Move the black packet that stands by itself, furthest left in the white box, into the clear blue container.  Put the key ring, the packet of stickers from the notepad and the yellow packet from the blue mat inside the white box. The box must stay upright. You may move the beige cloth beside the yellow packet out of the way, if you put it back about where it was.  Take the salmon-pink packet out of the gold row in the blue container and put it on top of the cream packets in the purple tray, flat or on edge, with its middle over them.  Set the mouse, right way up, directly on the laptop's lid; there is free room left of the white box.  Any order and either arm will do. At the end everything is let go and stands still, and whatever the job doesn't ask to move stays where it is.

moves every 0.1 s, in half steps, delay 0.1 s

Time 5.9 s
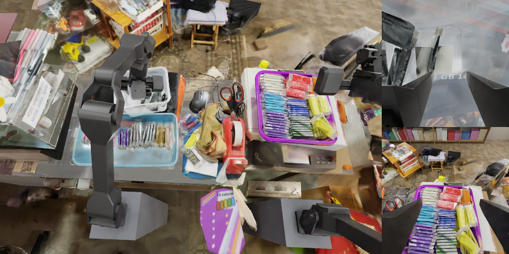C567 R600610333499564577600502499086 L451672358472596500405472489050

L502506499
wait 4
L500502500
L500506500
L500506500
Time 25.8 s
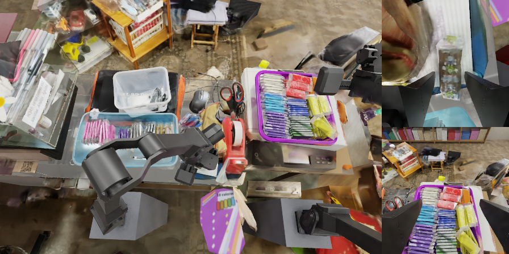C567 R600610333499564577600502499086 L505688296498600503464502407038

L500500500500500500483
L501498502500500500495
hold
hold
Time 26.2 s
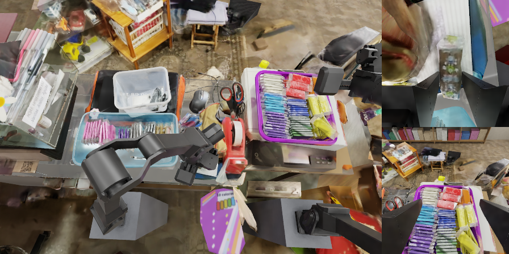C567 R600610333499564577600502499086 L505688297498600503464502407030

hold
hold
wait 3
L500470500
L500440500
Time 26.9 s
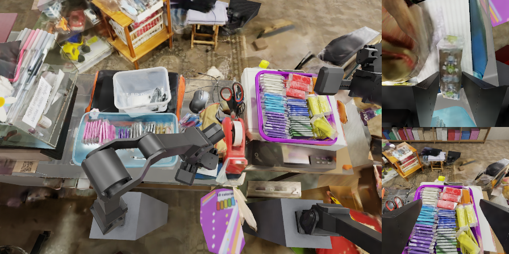C567 R600610333499564577600502499086 L505684297499600503464503407030

L499410498
L499396498
L494390506
L489388513
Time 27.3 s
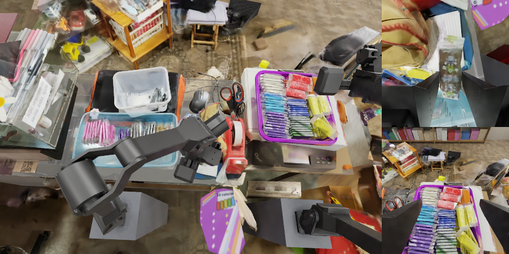C567 R600610333499564577600502499086 L505664297498600503465502406030

L470406548502490499500
L453422578504482500500
L439438602504476500500
L434442610504476500500
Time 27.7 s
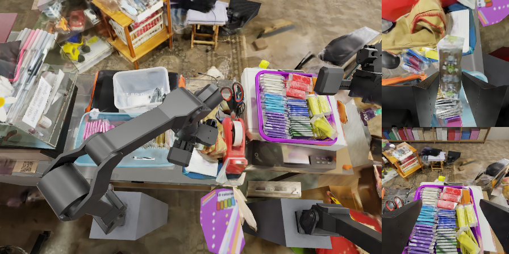C567 R600610333499564577600502499086 L495648313499600505477505403030

L429450613504476500500
L424456611505476501500
L415470605505476501500
L409478602503476501500
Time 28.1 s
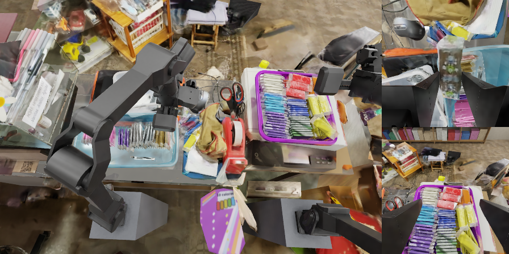C567 R600610333499564577600502499086 L482641332498600508492508401030

L401490600503476501500
L397496597504476500500
L413518581503480501500
L432534565503486501500
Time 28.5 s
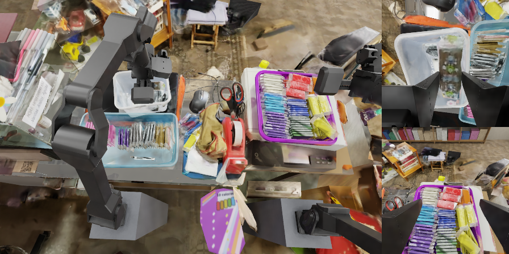C567 R600610333499564577600502499086 L460642352496599509509510401030

L465570535500494500500
L487594514
L499602503
L501594502
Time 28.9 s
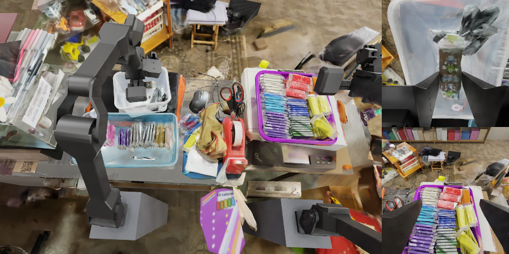C567 R600610333499564577600502499086 L458659356496599509510510401030

L499572503
L498556501
L498528501
L499510498
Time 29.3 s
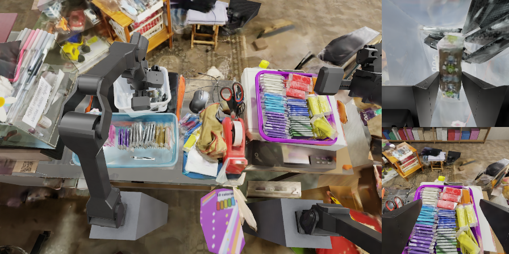C567 R600610333499564577600502499086 L457669356496599509510510401030

hold
hold
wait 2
L500502500500500500513
L503500501500500500513
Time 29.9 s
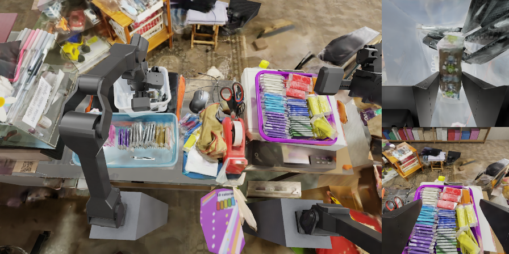C567 R600610333499564577600502499086 L457669356496599509510510401040

L500500500500500500508
hold
hold
hold
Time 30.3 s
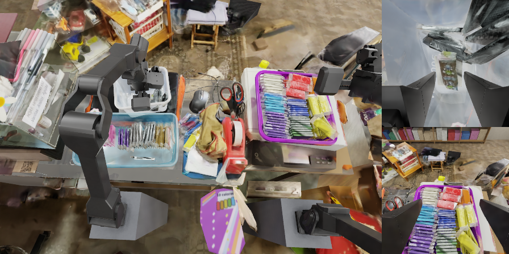C567 R600610333499564577600502499086 L457669356496599510510510401042

hold
hold
hold
hold
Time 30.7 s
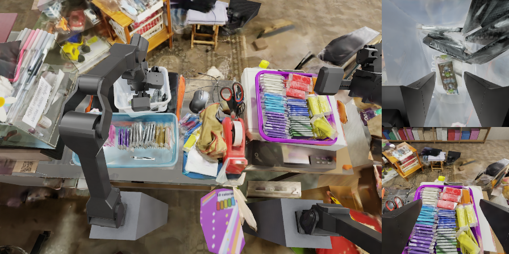C567 R600610333499564577600502499086 L457669356496599510510510401042

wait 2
L499452498
L501404497
L501380497
L502386492
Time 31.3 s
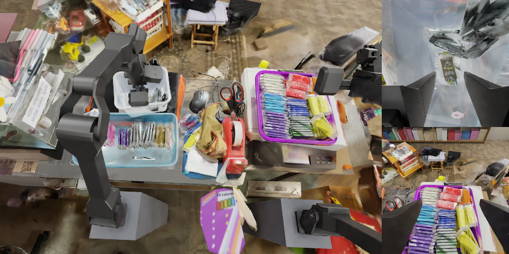C567 R600610333499564577600502499086 L457654356496599510510510401042

L514418485502474496500
L527448475502448492500
L539476468502430487493
L542488464504426486493
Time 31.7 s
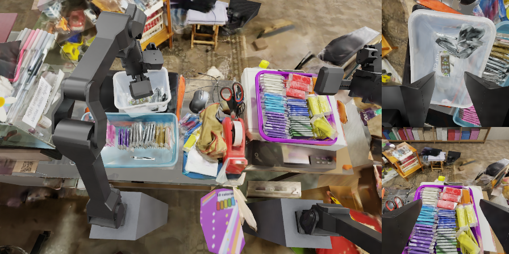C567 R600610333499564577600502499086 L463641350498599510545510411035

L541492460504424486494
L542492461504422486500
L542492461504424486494
L543492463505424488500
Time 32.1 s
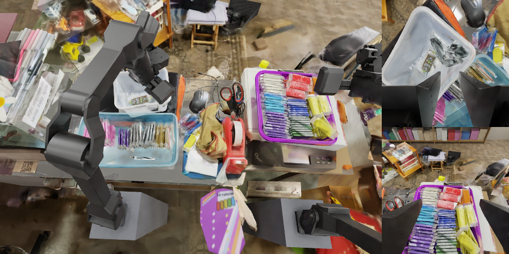C567 R600610333499564577600502499086 L471640341501599512584506447027

L541494462505424488493
L540498461504424486500
L540506461505424488493
L538512462505424493500
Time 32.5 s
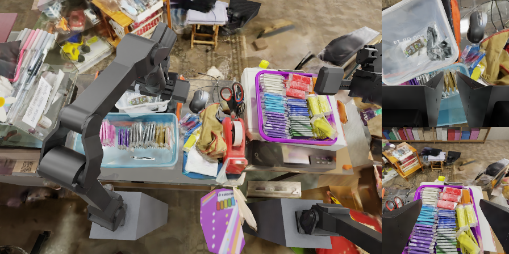C567 R600610333499564577600502499086 L479640333501599515600500490022

L536516463507422500494
L532520463507422505500
L531526461508424507494
L530532460508424507500
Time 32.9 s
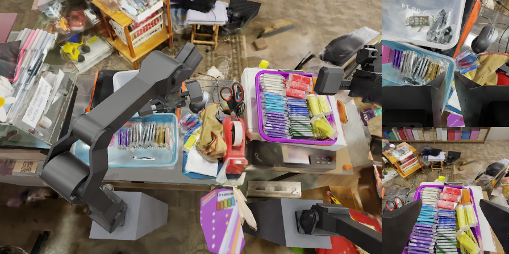C567 R600610333499564577600502499086 L487643325490598518590501543015

L530536460508424507495
L530536460508422507500
L529536462508422507500
L529536462508422507500
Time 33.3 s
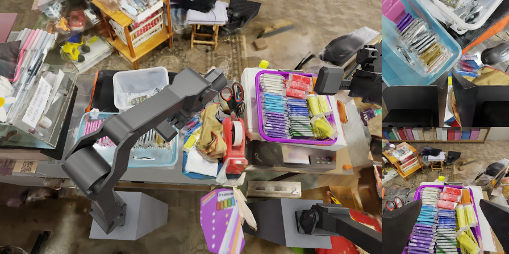C567 R600610333499564577600502499086 L494651317476596515556501583008

L528540465508424507500
L528544468508426507500
L520558479505458504500
L518570487501490502500
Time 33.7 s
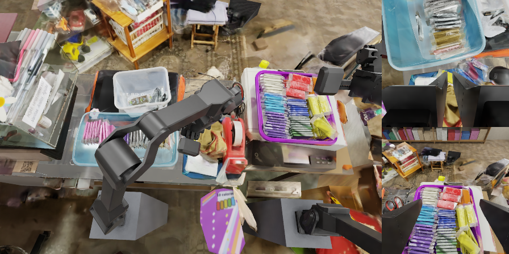C567 R600610333499564577600502499086 L500660311466594506511498599008

L514582496499506503500
L512586500501504502500
L507552500
L503518501
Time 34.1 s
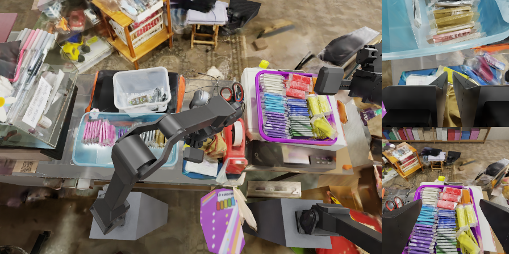C567 R600610333499564577600502499086 L503675311466594508516498599008

L500498500
hold
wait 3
L499530510500510504500
L498560517502518508500
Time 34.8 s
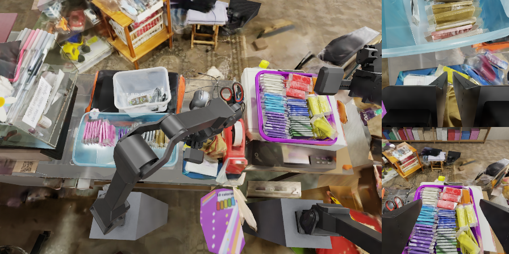C567 R600610333499564577600502499086 L503676311465593508517498599008

L497566515501516506500
L499556510500508504500
L499530503
L498512501
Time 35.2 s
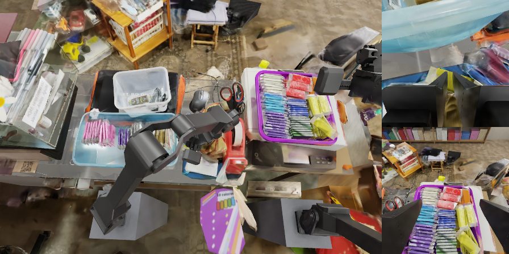C567 R600610333499564577600502499086 L503688313463592512525498597008

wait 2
L500504500
L500508500
L500506500
L500506500
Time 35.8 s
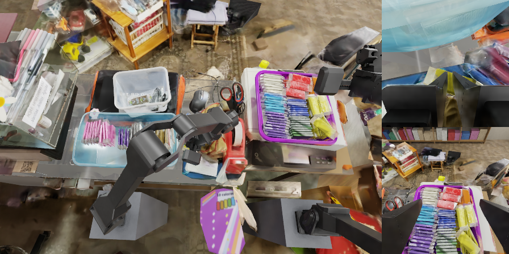C567 R600610333499564577600502499086 L503688313463592512525498597008

L500500500
L500500500
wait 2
L494502490499490503500
L491504480501478506500
L488504472500472507500
L488504472500474507500
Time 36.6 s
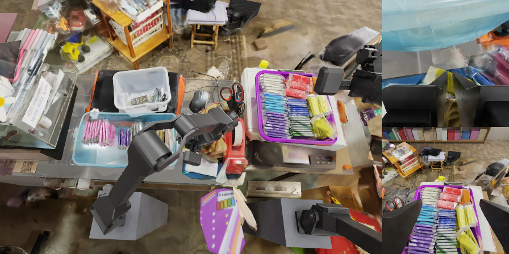C567 R600610333499564577600502499086 L501688311458590508512497599008

L490504471498476504500
L492504470499478503500
L492504470498480504500
L493504472498480504500
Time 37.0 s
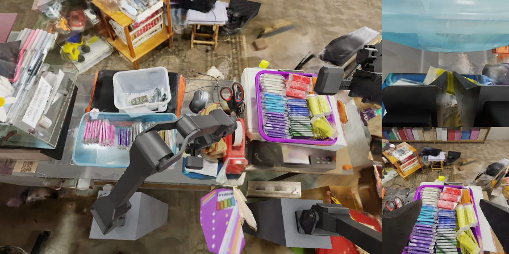C567 R600610333499564577600502499086 L500688307455590502500497600008

L496504481498488501500
L498506489
L500492496
L501482497
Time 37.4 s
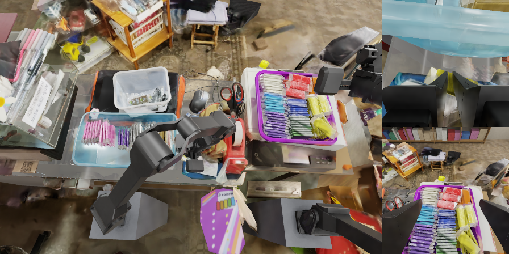C567 R600610333499564577600502499086 L499688304455589499494498600008

L505476501499508498532
L508474507500518496532
L512474509501524495540
L514476508501524495539
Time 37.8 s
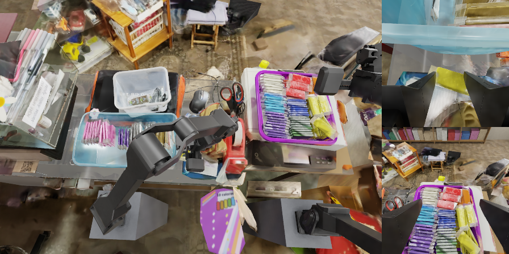C567 R600610333499564577600502499086 L501683305458591503505499600061

L509486504501514497531
L504494502501504497509
hold
hold
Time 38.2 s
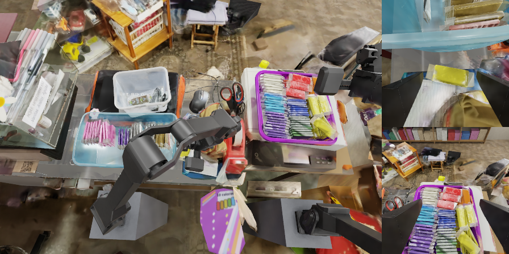C567 R600610333499564577600502499086 L501682305459591505510498599080

hold
hold
L498520501
L497538502499500503500
L496544500
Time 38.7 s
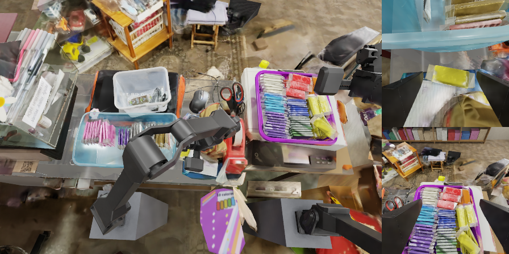C567 R600610333499564577600502499086 L501685305459591505510499600080

L501538502
L500520500
L500506500
hold
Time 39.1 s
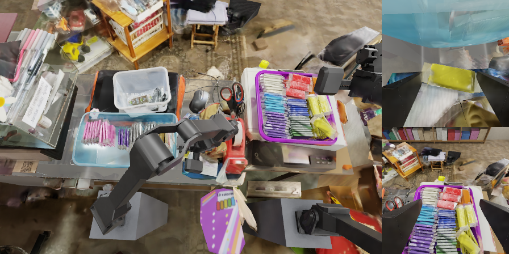C567 R600610333499564577600502499086 L501690305458591505510499600080

hold
L501504502
L501508502
L500506500
L500500500
L500500500
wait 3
L500500500500500500482
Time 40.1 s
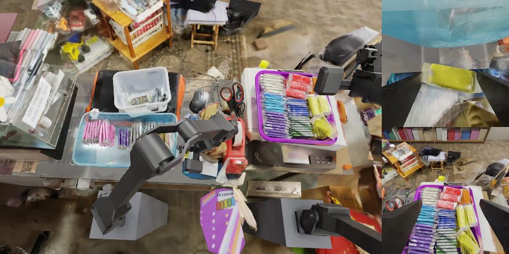C567 R600610333499564577600502499086 L501690305458591505510499600076

L500498500500500500482
L500498500500500500492
L500498500500500500495
L501500502500500500495
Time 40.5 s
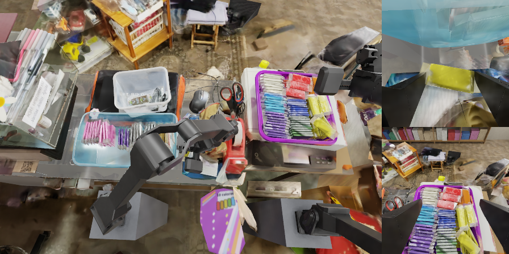C567 R600610333499564577600502499086 L501690305458591505510499600069

L500500500500500500495
L500500500500500500505
L499470498
L500440500
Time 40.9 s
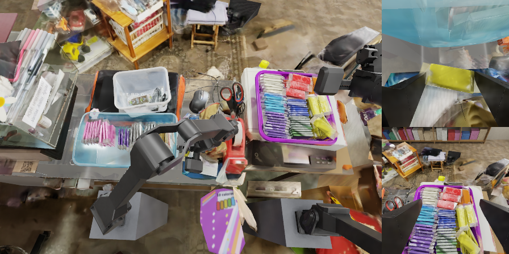C567 R600610333499564577600502499086 L501687306458591505510499600069

L500408500500498493500
L499394503501496486500
L495388507501496481500
L489388513501496481500
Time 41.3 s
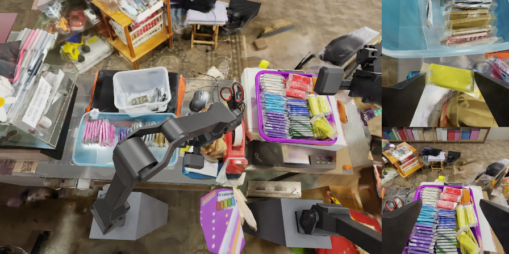C567 R600610333499564577600502499086 L501669306465594505507498600068

L476396535496524481500
L462406554493552481500
L449418571493570481500
L444424579495570480500
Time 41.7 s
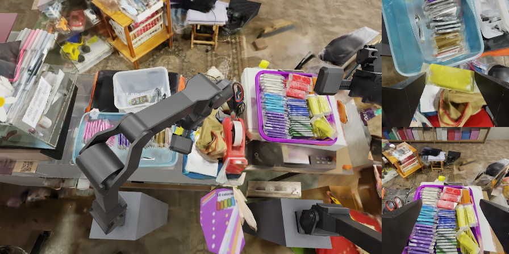C567 R600610333499564577600502499086 L493649316480598508534499594068

L438440585495572484500
L429454585495572487500
L420476588494574494500
L413488590495574499500
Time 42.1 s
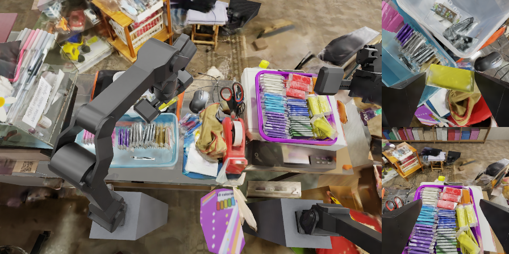C567 R600610333499564577600502499086 L478639333495599510575497566068

L410500592496576500500
L407502591496574500500
L423520575496562500500
L440536560496550500500
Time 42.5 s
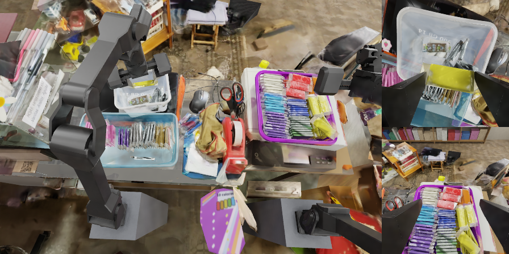C567 R600610333499564577600502499086 L459641351499600509598499522068

L469568534497526499500
L488588516500510500500
L502598503
L501592502
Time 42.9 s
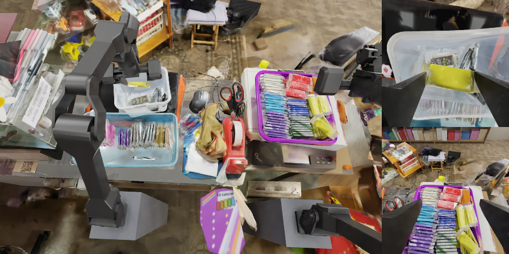C567 R600610333499564577600502499086 L455659355501600507599499510068

L500574500
L501554502
L500526500
L500508500
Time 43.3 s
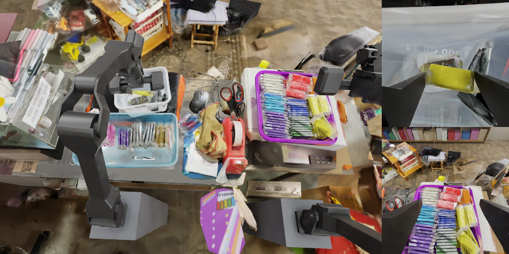C567 R600610333499564577600502499086 L455668355501600507599499510068

hold
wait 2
L500500500500500500514
L498500501500500500509
L500500500500500500505
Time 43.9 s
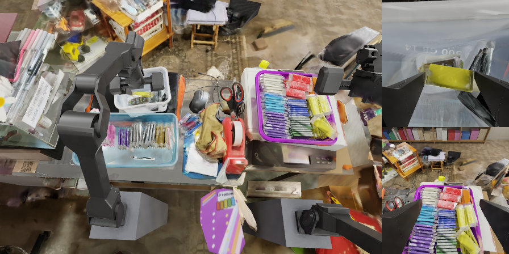C567 R600610333499564577600502499086 L455668356501600508599499510077

L500500500500500500495
L499500498500500500506
hold
hold
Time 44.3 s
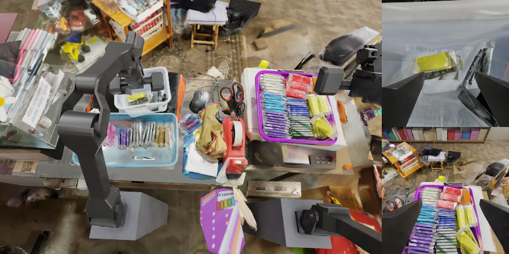C567 R600610333499564577600502499086 L455668355501600507599499510076

hold
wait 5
L500452500
L500402500
L504380500
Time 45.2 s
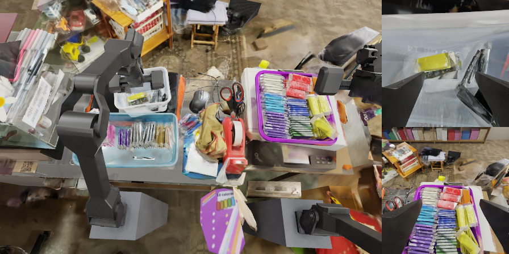C567 R600610333499564577600502499086 L455659355501600507599499510076

L508388498
L541424511507500500500
L571454519514500501500
L598480526520500502507
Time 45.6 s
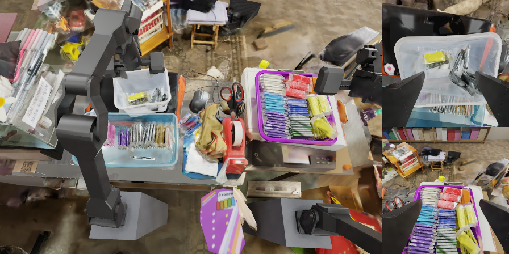C567 R600610333499564577600502499086 L463643357500599512599498510076

L606488531522498501507
L610494531522498501506
L610494531522498501500
L609500532523498500500
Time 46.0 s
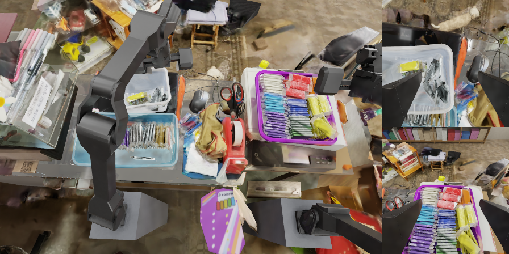C567 R600610333499564577600502499086 L487641363499596529599498511084

L611506532524500498500
L611514532525500495500
L609516532525498492500
L585538527517498493500
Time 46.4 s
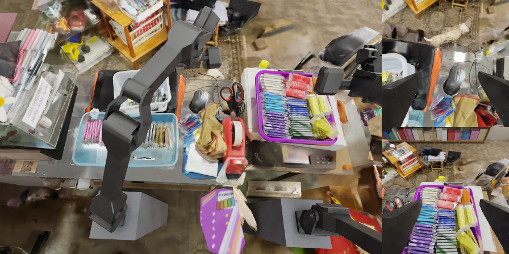C567 R600610333499564577600502499086 L507644368501590543599493510084

L565560520506498494500
L531590514489496497500
L511608507478494499500
L499570503486496499500
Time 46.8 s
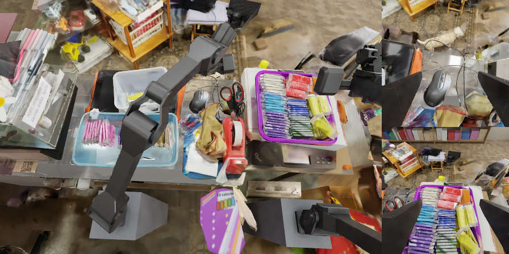C567 R600610333499564577600502499086 L514662371502593538599492514084

L500524500
hold
L501496502
hold
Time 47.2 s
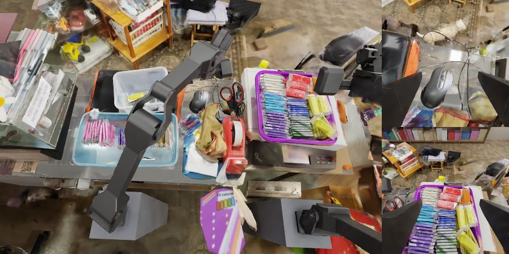C567 R600610333499564577600502499086 L515663371503593537599491514084

hold
hold
hold
L497532499493504500500
L496564498487508501500
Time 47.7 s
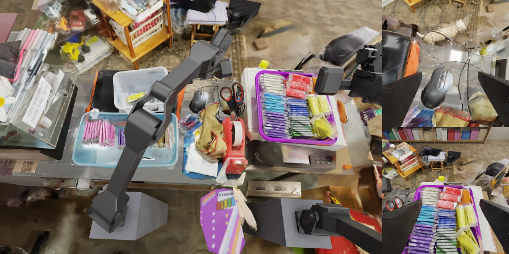C567 R600610333499564577600502499086 L514667371503594535599492513084

L495580499484510500500
L495580496484512500500
L496564489485518502500
L496552481487526505500
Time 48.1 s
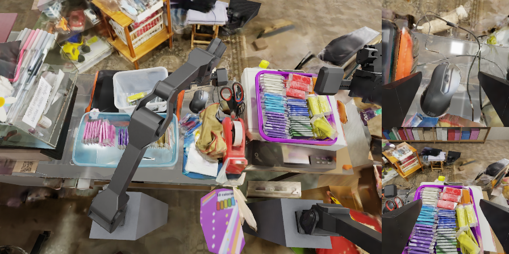C567 R600610333499564577600502499086 L513680370505597525600493506084

L497538474488532507500
L496534470487534510500
L498530473488530507500
L499530478490526506500
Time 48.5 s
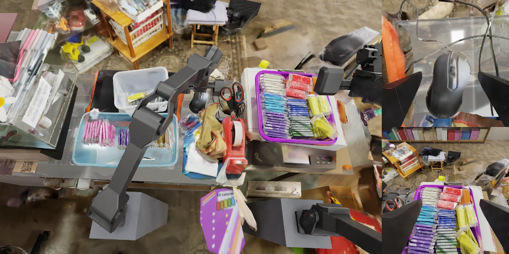C567 R600610333499564577600502499086 L512686366505599516599498484084

L500528488495514503500
L500528496
L500516500
L500506500
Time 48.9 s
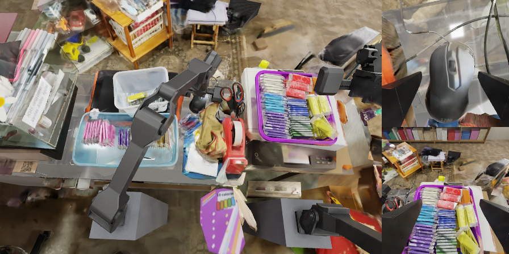C567 R600610333499564577600502499086 L512691364504599513597499478084

hold
hold
L500498500500500500474
L500498500500500500475
